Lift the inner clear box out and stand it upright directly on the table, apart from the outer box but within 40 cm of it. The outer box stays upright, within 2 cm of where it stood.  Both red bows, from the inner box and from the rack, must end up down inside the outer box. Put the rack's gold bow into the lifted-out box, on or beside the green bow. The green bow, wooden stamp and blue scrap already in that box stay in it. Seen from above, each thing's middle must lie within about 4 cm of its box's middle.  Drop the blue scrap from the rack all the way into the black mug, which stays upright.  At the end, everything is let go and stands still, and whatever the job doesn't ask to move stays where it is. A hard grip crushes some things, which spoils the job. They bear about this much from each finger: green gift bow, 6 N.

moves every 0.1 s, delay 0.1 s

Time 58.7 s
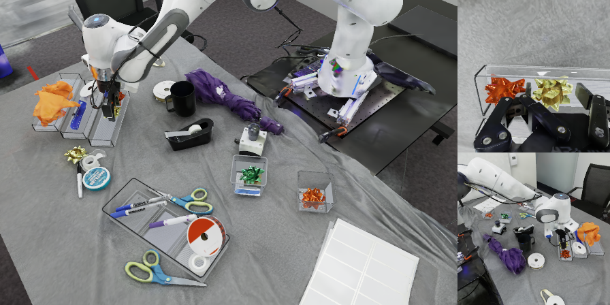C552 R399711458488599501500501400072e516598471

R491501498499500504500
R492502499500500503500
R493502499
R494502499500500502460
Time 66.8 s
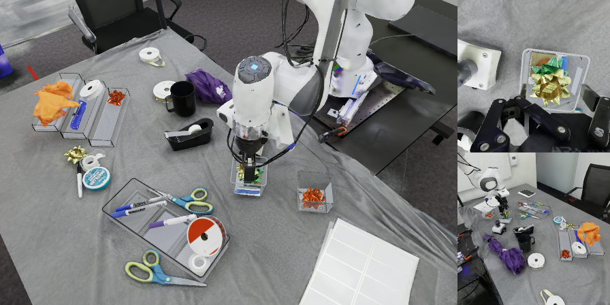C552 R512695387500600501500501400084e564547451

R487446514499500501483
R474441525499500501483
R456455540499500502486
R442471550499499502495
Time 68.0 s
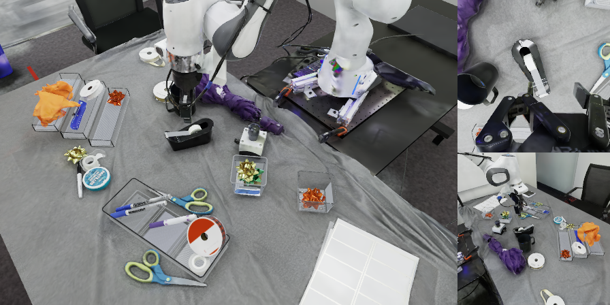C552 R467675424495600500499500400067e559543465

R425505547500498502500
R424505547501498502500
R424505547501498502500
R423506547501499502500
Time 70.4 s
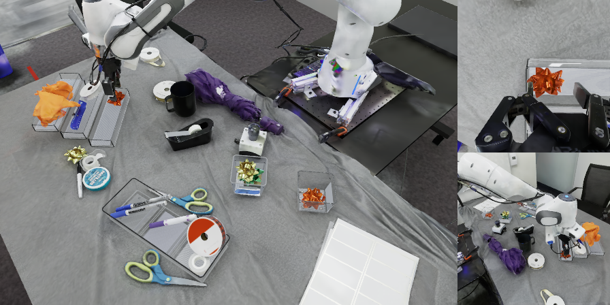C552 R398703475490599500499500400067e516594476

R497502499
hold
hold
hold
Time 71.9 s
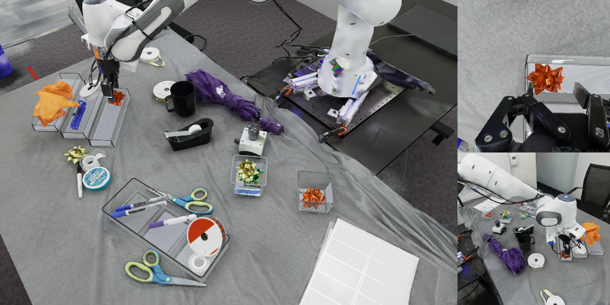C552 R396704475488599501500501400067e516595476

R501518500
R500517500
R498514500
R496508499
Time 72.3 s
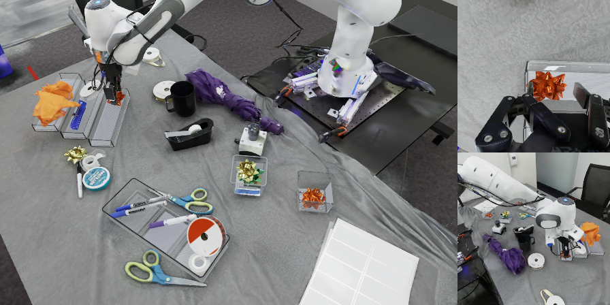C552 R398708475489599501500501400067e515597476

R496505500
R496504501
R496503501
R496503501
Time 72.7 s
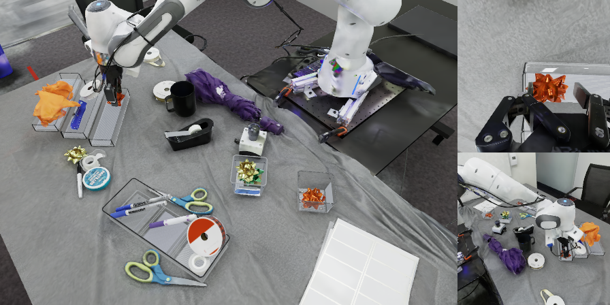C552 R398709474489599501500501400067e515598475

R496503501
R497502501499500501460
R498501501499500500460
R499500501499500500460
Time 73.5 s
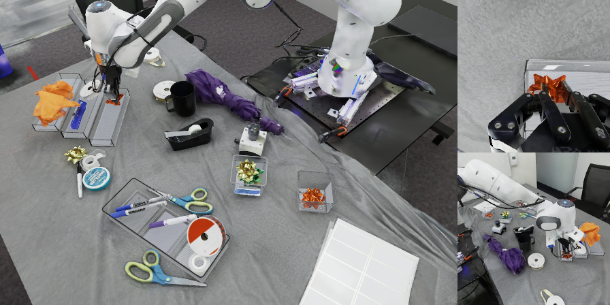C552 R396710475487599501499501400024e515599476

R502500498500500499481
R502500498500500499481
R502500499500500499481
hold
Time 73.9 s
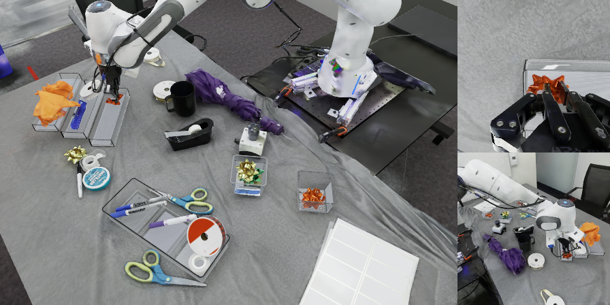C552 R396710475487599500499500400020e515599476

hold
hold
hold
hold
hold
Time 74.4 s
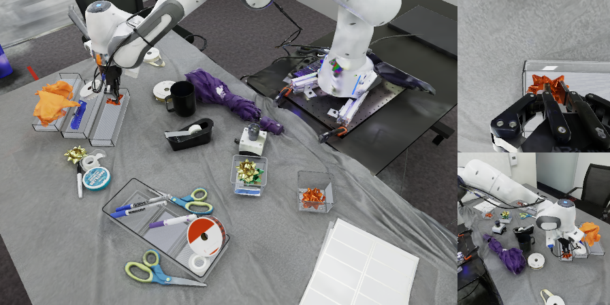C552 R397710474488599500500500400019e515599476

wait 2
R502491500
R505482500
R507470501
R510460501
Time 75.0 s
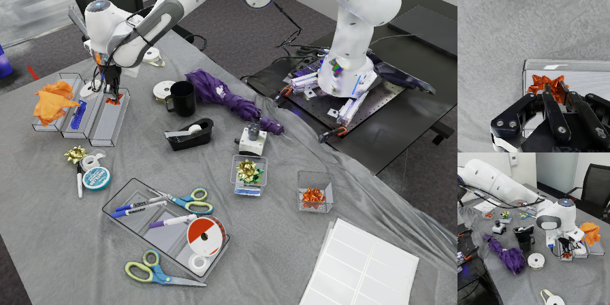C552 R396708474488599500500500400019e515598476

R513442500
R516427500
R533423490501498498490
R549424482502496498490
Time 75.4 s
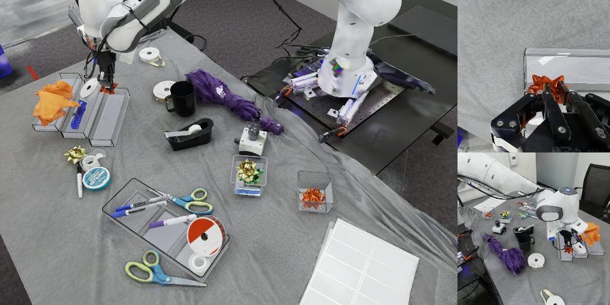C552 R395693474487599499499498400019e518589476

R572447470503493497490
R589468463503490497490
R599486460504489497490
R602495461504489498490
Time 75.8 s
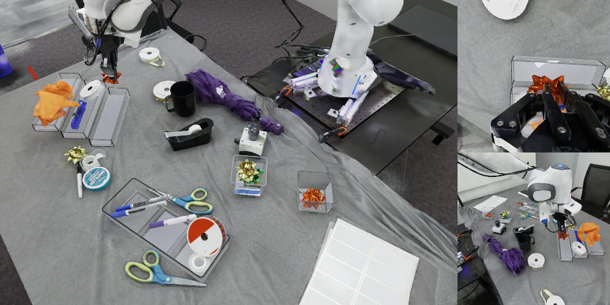C552 R408677463489599498505498400019e527571472

R602498462503489499490
R601497463502490500490
R599495464502490501490
R598494464502491501490
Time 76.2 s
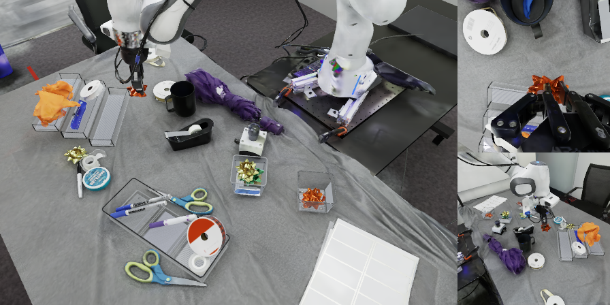C552 R432678448493600498517499401019e540556468

R597493464502492501490
R596494463501492501490
R594494463501492502490
R592494464501492502490
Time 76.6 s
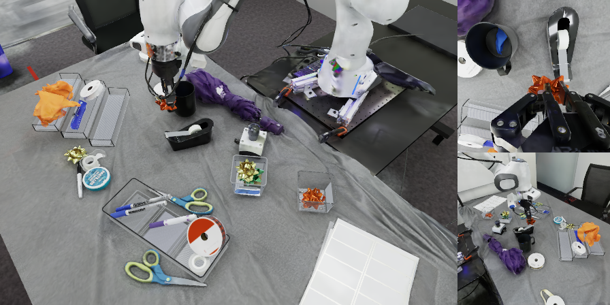C552 R457677433496600499528500404018e553547467

R591495464501492502490
R590495464501492502490
R589495465500492502490
R587496465500492502490
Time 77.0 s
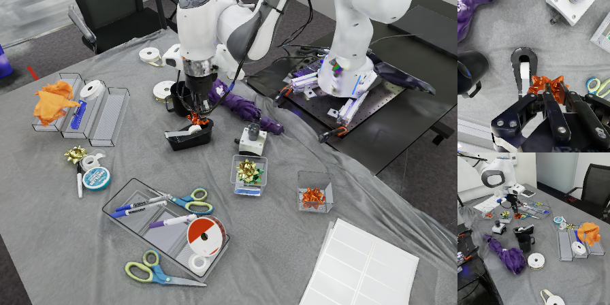C552 R482677418498600499537500407018e565541466

R586496466500492502490
R584496466500492502490
R583497466500493502490
R582497466500493503490
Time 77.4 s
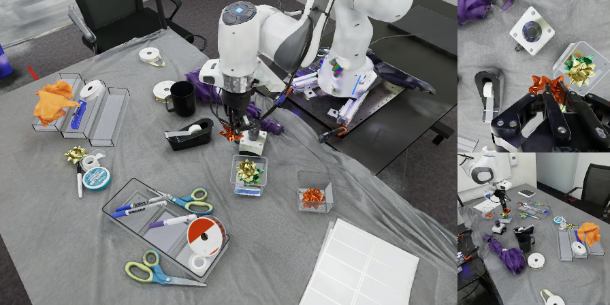C552 R507677404500600500546500411018e574538467

R581498466500493502490
R580498466500492502490
R579499466499492502490
R578499466499492501490
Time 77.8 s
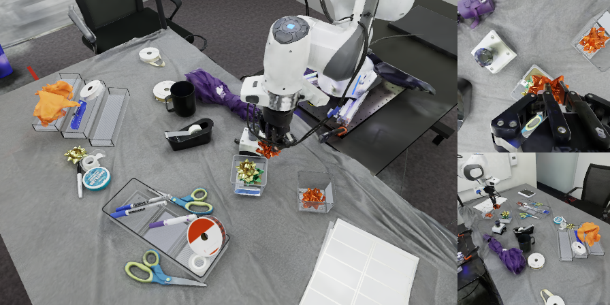C552 R528676391500600500554500416018e580536466

R575510468500493501490
R572521469500493501490
R553541478500496501490
R534557485
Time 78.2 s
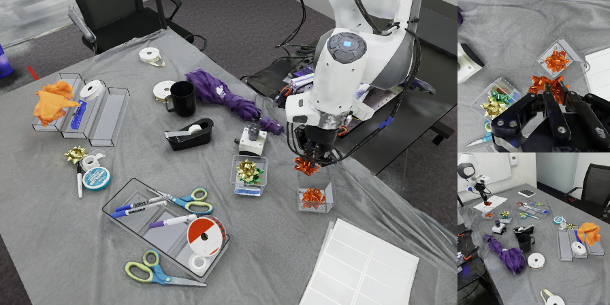C552 R554678377501600501563500422018e584537461

R513562492
R501561496
R496551498
R495541498
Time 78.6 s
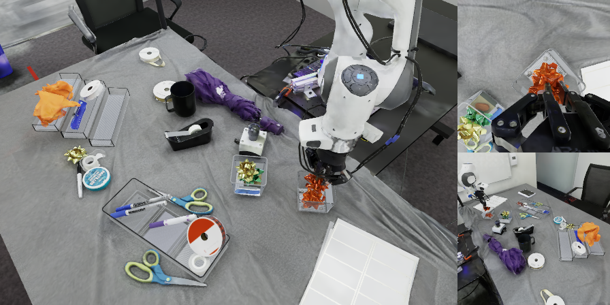C552 R560693375501600501564500423018e578542451

R498530499
R500522500
R501513500
R501507501
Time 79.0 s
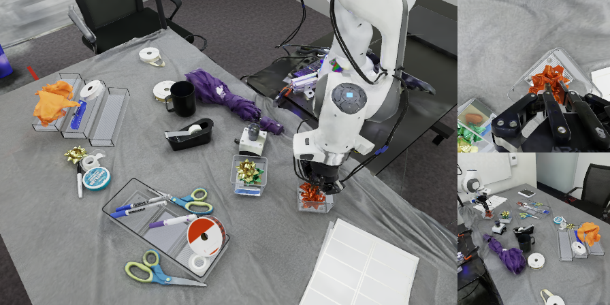C552 R559702374502600502564500423017e573547444

R500503501
R500502502
R500502502
R500502503
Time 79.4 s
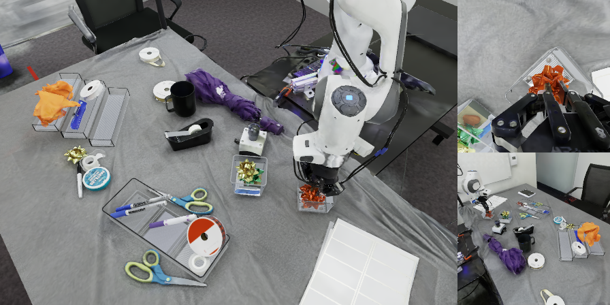C552 R559703374501600501564500423017e573548443

R501502504499500501540
R502501505499500501540
R502501505499500500540
R501500504500500500540
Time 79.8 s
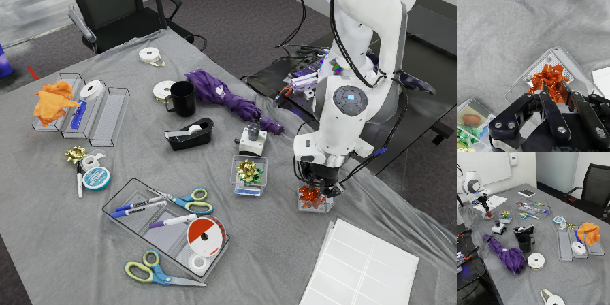C552 R559704374500600500564500423030e573548442

R500499503500500500537
R500498501500500500529
R500497500500500500520
R500497500500500500511
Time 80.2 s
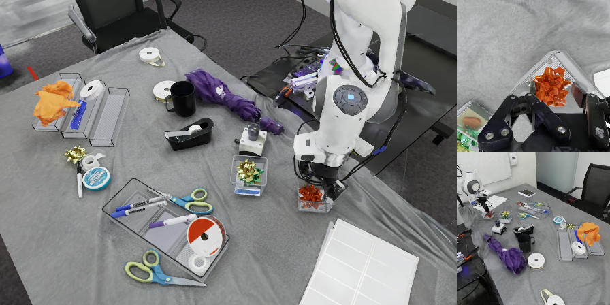C552 R560704375500600500564500423061e573548442

R500497500
R500497500
R500498500
hold
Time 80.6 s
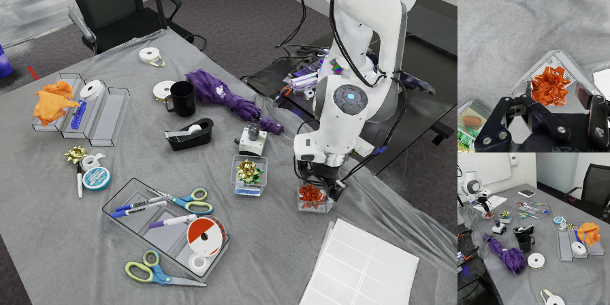C552 R559704374500600500564500423072e573548442

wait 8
R500492501
R500485501
R500476501
R500469501
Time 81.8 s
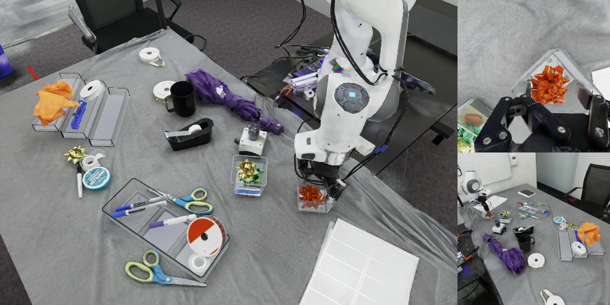C552 R560702374500600500564500423072e574547444

R500462502500499500516
R500457503500499499516
R500447504500499499514
R500438504500499499505
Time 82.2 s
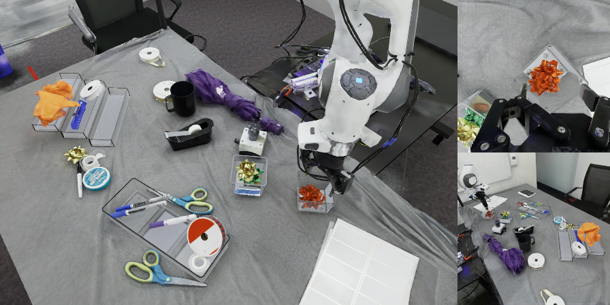C552 R560692374500600500563500422086e578542451

R500440504
R500444504
R501460504
R501474503
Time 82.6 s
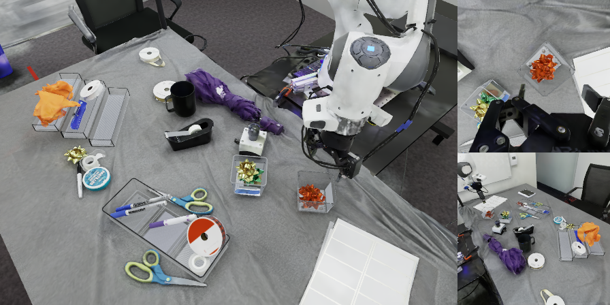C552 R559674374499600500562501422088e586536462

R501488502
R501497501
hold
hold
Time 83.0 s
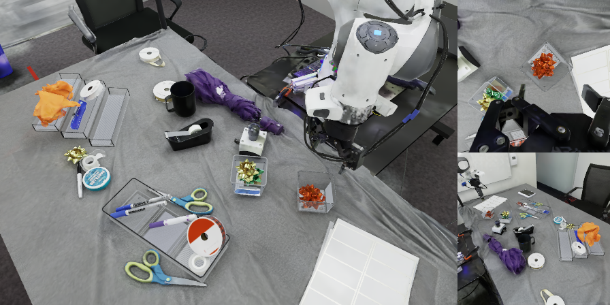C552 R559669375499600500562501422088e589535467

hold
hold
hold
R500501498
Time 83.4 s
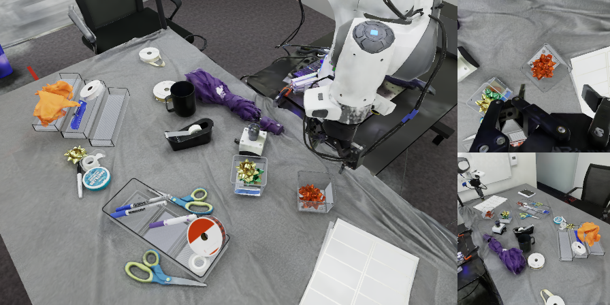C552 R560670375500600500563500423088e589535467

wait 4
R500500498
R499500498
R499499498
R499499498
hold
hold
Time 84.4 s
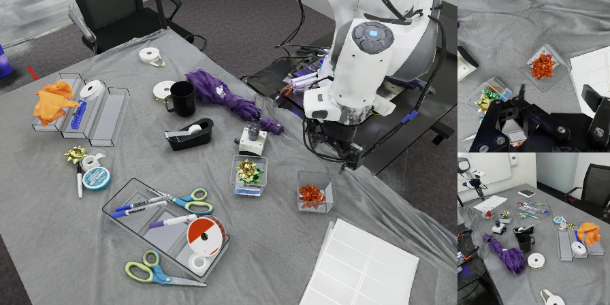C552 R560670375500600500563500423088e589535466

hold
hold
hold
hold
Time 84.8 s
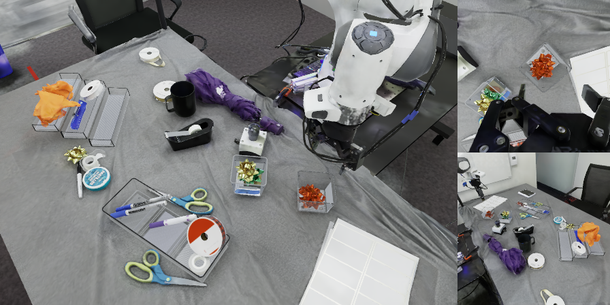C552 R559670374500600500563500423088e589535466

hold
hold
hold
hold
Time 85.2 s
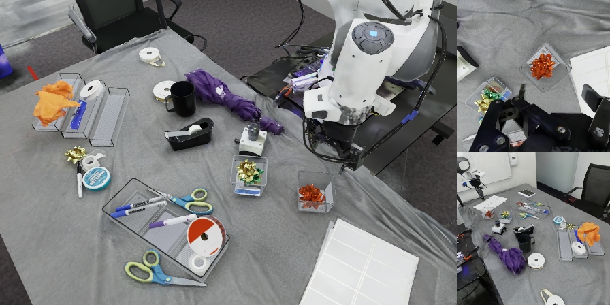C552 R559670374500600500563500423088e589535466

hold
hold
hold
hold
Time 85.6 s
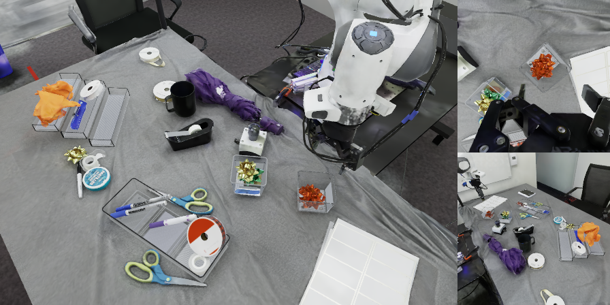C552 R559670374500600500563500423088e589535466

done
